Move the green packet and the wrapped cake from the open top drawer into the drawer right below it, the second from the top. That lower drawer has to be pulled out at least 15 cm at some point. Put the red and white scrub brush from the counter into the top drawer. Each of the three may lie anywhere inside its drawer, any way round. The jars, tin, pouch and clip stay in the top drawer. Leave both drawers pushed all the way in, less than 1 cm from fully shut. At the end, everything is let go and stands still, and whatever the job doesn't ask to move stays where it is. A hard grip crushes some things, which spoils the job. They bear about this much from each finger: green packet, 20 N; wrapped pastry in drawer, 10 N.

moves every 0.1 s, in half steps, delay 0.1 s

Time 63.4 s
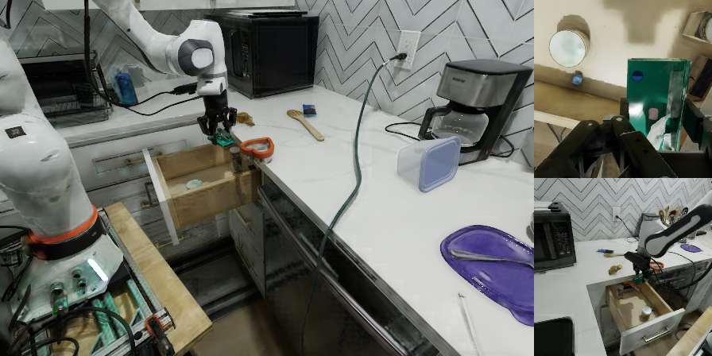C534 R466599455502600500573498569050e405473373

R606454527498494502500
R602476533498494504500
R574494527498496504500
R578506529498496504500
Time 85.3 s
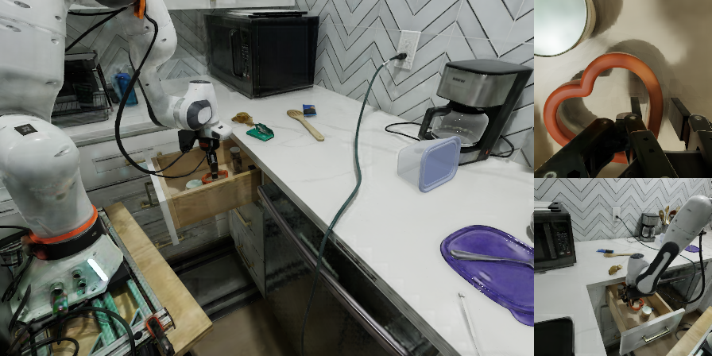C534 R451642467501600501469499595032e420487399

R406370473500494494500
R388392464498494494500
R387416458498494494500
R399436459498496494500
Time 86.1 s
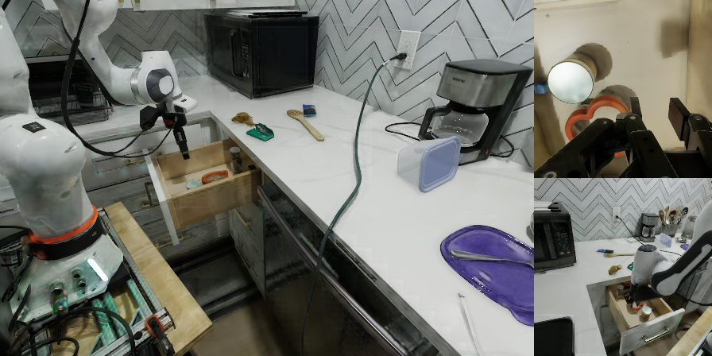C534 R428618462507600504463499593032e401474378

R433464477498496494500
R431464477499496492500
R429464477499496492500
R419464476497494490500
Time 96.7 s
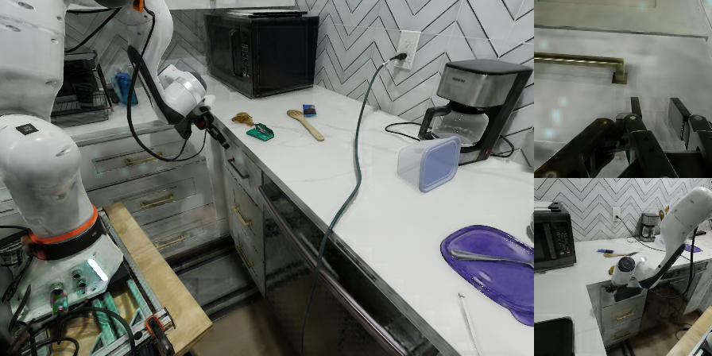C534 R460626492548586517452510587032e419488401

R422566437470468496500
R434572441464464496500
R443580448462460495540
R449586452462458497540
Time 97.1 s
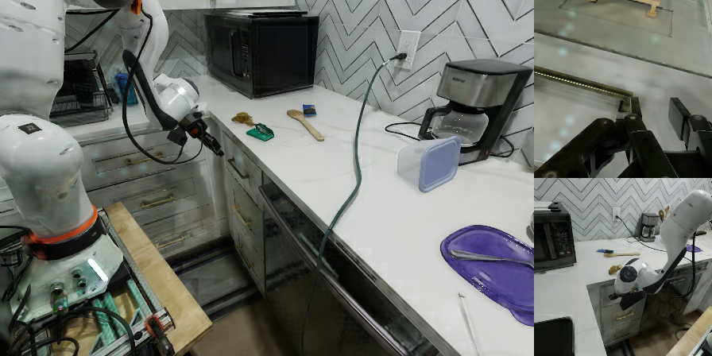C534 R456632486550586512441524577033e418489403

R451588457462458499540
R455588461462458499540
R458586467462460499536
R458588471462460499528
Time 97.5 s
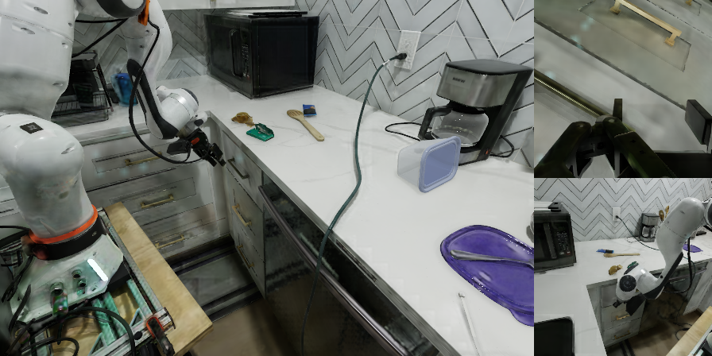C534 R456641480552585506429540558064e419493407

R458588473460458501519
R458588473460458501510
R460588473460458503500
R462588471460460503500
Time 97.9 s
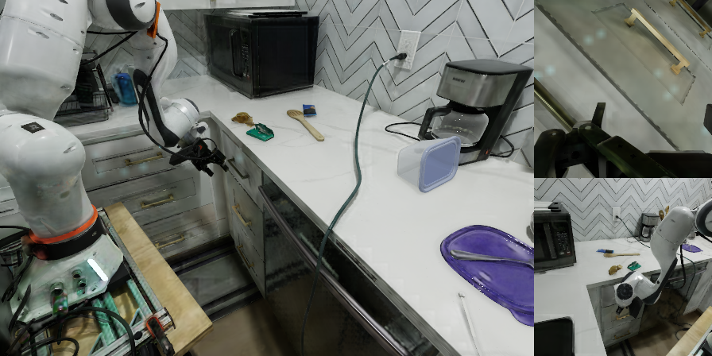C534 R456650477555584500422551535088e421499412

R464588471460460503500
R464588473460460503500
R464588475460460505500
R466586476460460505500
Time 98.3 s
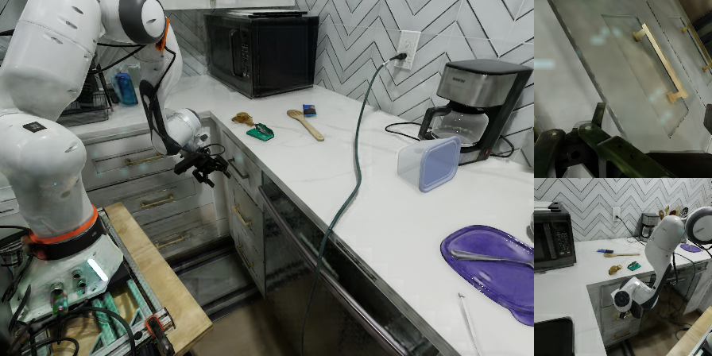C534 R458659474557582493418557509088e423506418

R467586478459460507500
R469588478459460507500
R471590478459462507500
R471594478459462509500
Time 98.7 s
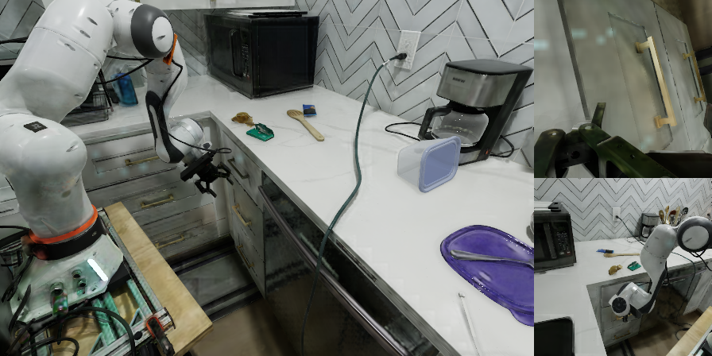C534 R460668472559580488420556482088e424514422

R475604478461464509500
R477612480463466509500
R475600484471474510500
R475596488481482509500
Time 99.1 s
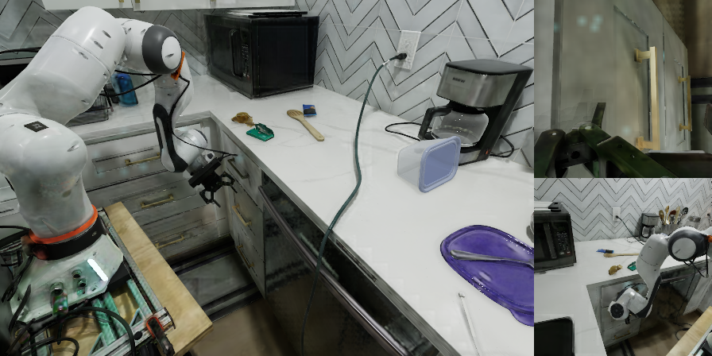C534 R464679470560578483424550458088e426524426

R474586492489488507500
R472578494493492508500
R466570494495494508500
R466562496497496508500
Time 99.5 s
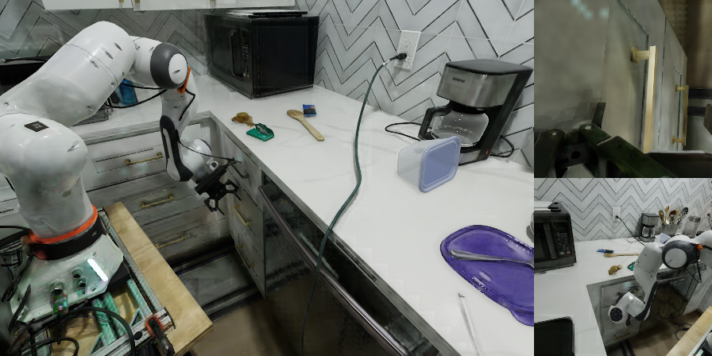C534 R467688469561577481426547451088e427533428

R468556498499496508500
R470550498499498508500
R500500500500500500500
R500500500
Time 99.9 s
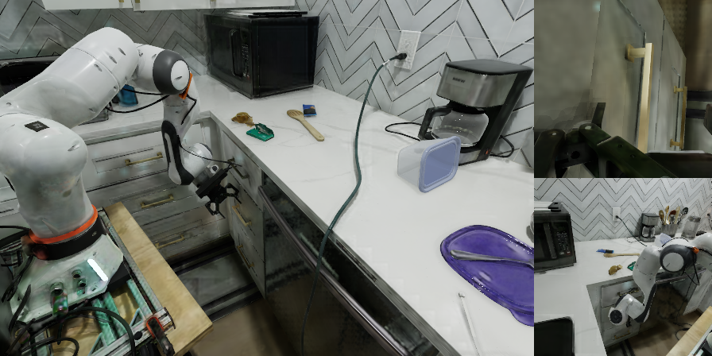C534 R467692468561577481427546450088e428536429

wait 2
R492504495
R486510493
R486520493
R486530495500498504500
R484536495
R486542497
R486546497502498506500
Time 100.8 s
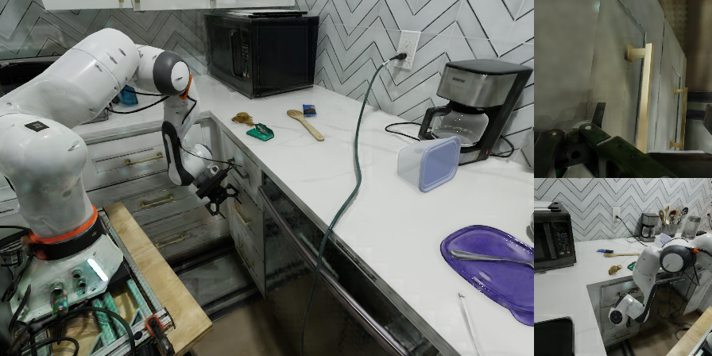C534 R468693468562576481427546450088e428537429

R486546501501498508500
R500500500500500500500
hold
R498488500
R498488500
R488490495500500502500
R480490493502500504500
R475490490
R475490490
R469490488502500506500
R463490485503500508500
R457490483503500508500
R451490481503500510500
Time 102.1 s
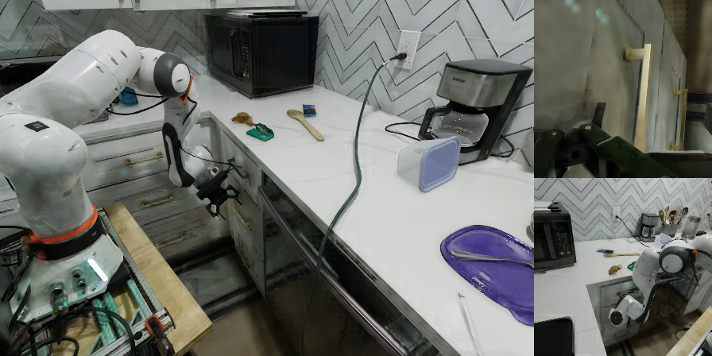C534 R468693468562576481428546449087e428538430

R451494481503500510500
R451496481503500510500
R449500480503500510500
R449502480503502510500
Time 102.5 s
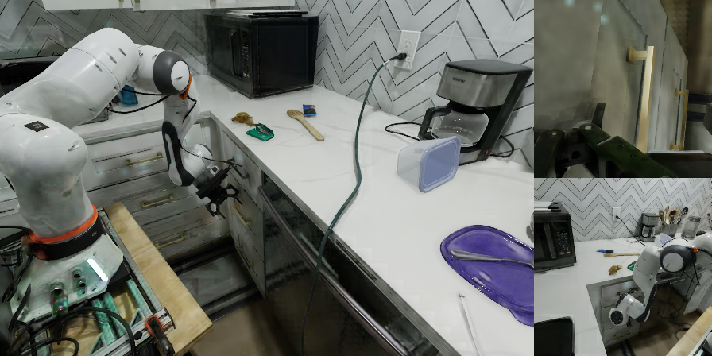C534 R468692468562576481428546448087e428536429

R449504480503502510500
R449504480503502510500
R451506481503502510500
R459506483501500508500
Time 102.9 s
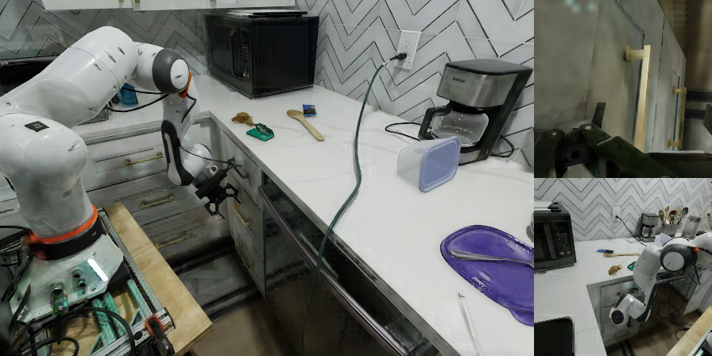C534 R466692467561577482427546449087e428535429

R473504486
R486504493
hold
R502502504
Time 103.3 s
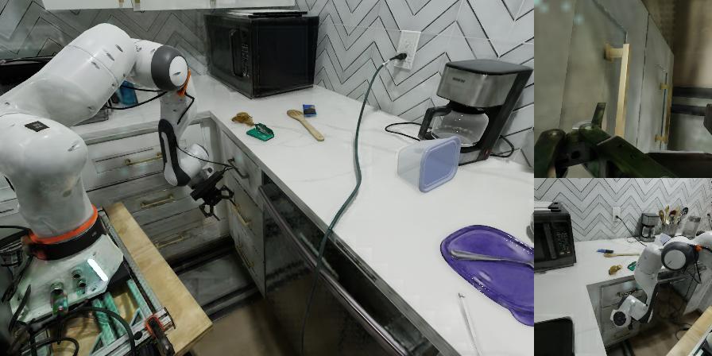C534 R461692465559579482426544450087e427533429

R504502504
R504502504
R504502504
R504502504
R504502504
R504502504
R502502504
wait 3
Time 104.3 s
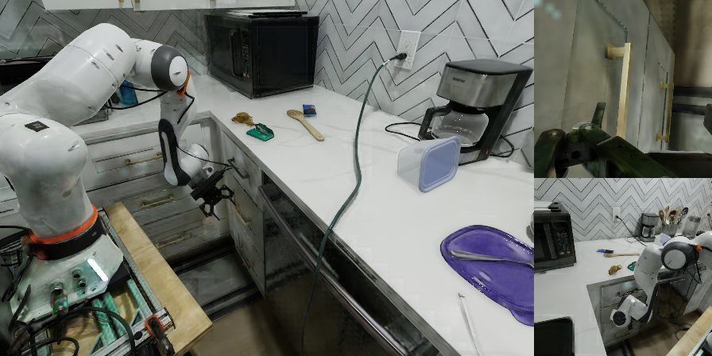C534 R462692465559579482426544450087e427534429

hold
R502518500
R502530502
R504530502
R506534504
R508534507
R508532507
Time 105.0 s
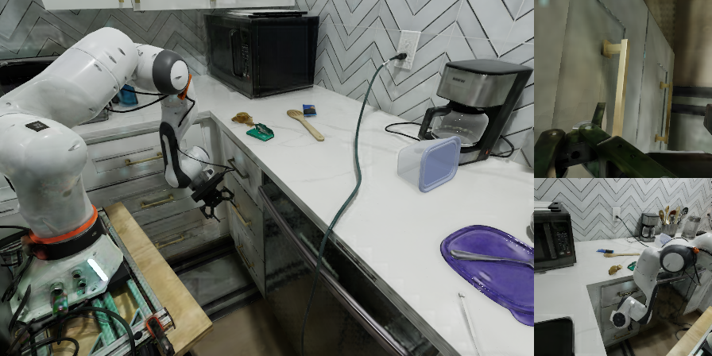C534 R462695466559579482426544449088e427536430

R508526507
R509520509
R513516509
R515514511
